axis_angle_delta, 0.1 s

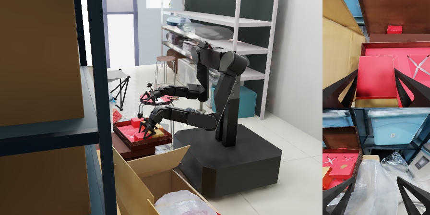R 388 -337 111, 92 1 -39, 0 -100 -2, 99. L 537 119 60, 66 11 -74, 8 -99 -8, 80. Camera 989 1685 829, -32 -88 -34, -94 34 0

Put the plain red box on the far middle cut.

right position: 0.0 0.0 0.0
left position: 0.4 -0.1 0.4; rotation: 0.89 0.00 0.46 0.1; gripper: 7.8
